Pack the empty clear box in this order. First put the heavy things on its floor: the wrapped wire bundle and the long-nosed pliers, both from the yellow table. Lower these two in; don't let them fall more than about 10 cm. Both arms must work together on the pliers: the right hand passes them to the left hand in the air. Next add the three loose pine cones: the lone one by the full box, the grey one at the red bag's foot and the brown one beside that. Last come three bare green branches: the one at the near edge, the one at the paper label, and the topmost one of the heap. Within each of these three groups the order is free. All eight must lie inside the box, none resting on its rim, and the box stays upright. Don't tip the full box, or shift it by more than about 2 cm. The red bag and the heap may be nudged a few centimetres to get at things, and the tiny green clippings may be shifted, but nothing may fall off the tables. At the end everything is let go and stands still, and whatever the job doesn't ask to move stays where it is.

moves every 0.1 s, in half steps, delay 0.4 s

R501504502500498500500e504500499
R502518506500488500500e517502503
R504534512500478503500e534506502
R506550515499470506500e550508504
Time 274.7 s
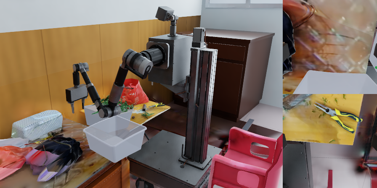C520 R533675798499600498557502582082e591662772 L394672640497600501557501582082e446656596

R510562517499462506500e565508505
R515572517498456507500e574506506
R521578515496454508500e582504504
R527582513497454510500e588500502
R530584510498452511500e593496502
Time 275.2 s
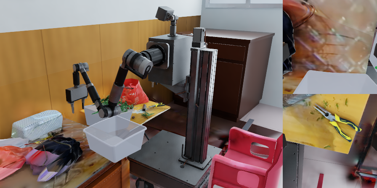C520 R533684800494600497536505593082e600664772 L394672640497600501557501582082e446656596

R535582507499454513500e594492501
R539578506499458513500e593486502
R542572507499460513500e588482502
R543566508499464513500e581478503
R543556508501470512500e574478503
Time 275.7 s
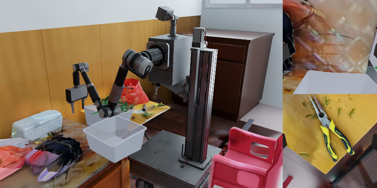C520 R537704803484598492490507599082e621663772 L394672640497600501557501582082e446656596

R540548508503476510500e566478502
R536538509503482508500e554480503
R530528508501488504500e538484502
R521516505501492502500e522490504
R510508503e511494502
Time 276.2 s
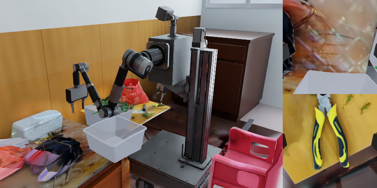C520 R545719805474596487459501591082e640659772 L394672640497600501557501582082e446656596

R504504502
R504502502
R504502502
R503502500
hold
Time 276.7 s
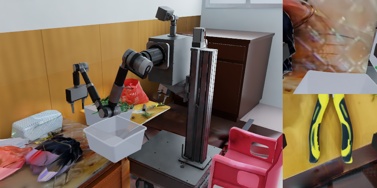C520 R549722806473595486453499588082e646657772 L394672640497600501557501582082e446656596

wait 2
R500512503
R498524504
R497526500
R496524498498498501500
R496526498
R496526498
R498514497500500500460
R499504498500500500460
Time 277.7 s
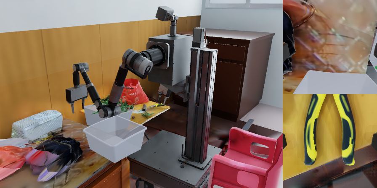C520 R549728807473595486452500588082e646657772 L394672640497600501557501582082e446656596

R500500500500500500460
R500500500500500500460
R499500498500500500460
R499500498500500500460
R503476500
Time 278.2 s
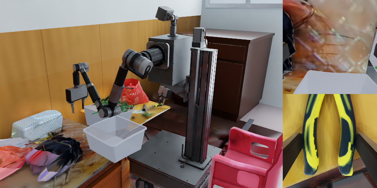C520 R549731806473595485452500588048e645658771 L394672640497600501557501582082e446656596

R507452502
R505442506
R505440506
R502464503
R500490503
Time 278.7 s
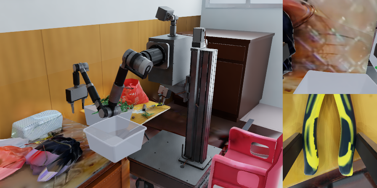C520 R549726806473595485452500588048e646658772 L394672640497600501557501582082e446656596

hold
hold
hold
hold
hold
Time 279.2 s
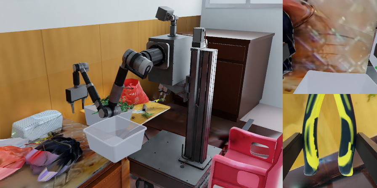C520 R550719806473595485452500588048e646658771 L394672640497600501557501582082e446656596

R477506465500500503490e492510486
R418514377495500511490e474532450
R354504272488498521490e451552412
R327470215482498530490e438554391
R398468327488498521490e463530433
R421454354489498518490e470520442
R425450367490502517490e471518447
R460468418494498512490e482510469
R493496488
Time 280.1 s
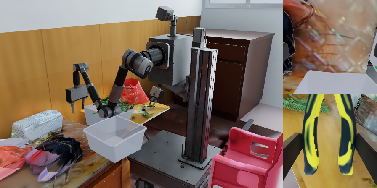C520 R518715757456587477453499588048e637665756 L394672640497600501557501582082e446656596

hold
hold
hold
hold
L483462552511508509500e493488537
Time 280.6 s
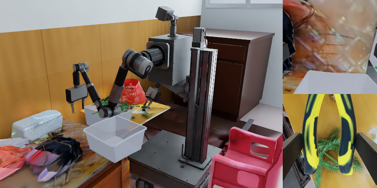C520 R511710744450583474453499588048e634668749 L394672640497600501557501582082e445655600

L453370663535526531500e480454616
L444282736553540548500e476420668
L473352646532524531500e486444607
L491402583519512519500e494460564
L493448545510508510500e498478534
L499478518505504504500
hold
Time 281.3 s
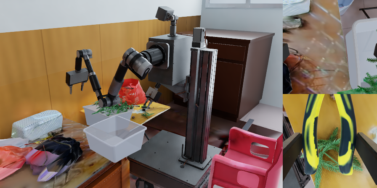C520 R511710744450583474453499588048e634668749 L385640675475592530573498568082e443646618

hold
hold
hold
L505502514498506501500e500498503
L520508552498522504500e501498504
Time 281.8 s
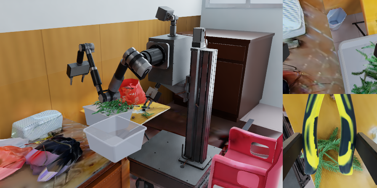C520 R511710744450583474453499588048e634668749 L385635680473590534575498566082e442642624

L546516600499544508500e500496507
L578528641498564511500e500496510
L614544664495578511500e501494514
L655564672495588511500e503492518
L694584665498594507500e507494520
L724602638497594502500e508492521
L740614605499590498500e508492521
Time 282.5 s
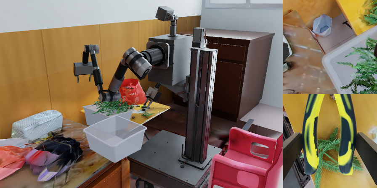C520 R511710744450583474453499588048e634668749 L400641708484589542597505525082e442641626

L740624568498584494500e510494520
L726628531497574492500e511494522
L700622503497562492500e513494521
L667610482497552492500e511496519
L632592473497540492500e511496515
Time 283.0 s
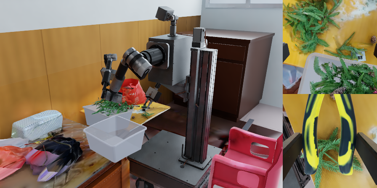C520 R511710744450583474453499588048e634668749 L459668743521589541582507443082e444640631

L591570476496526495500e508498511
L553540484498514497500e506498508
L520514493e501500502
L502504499
hold
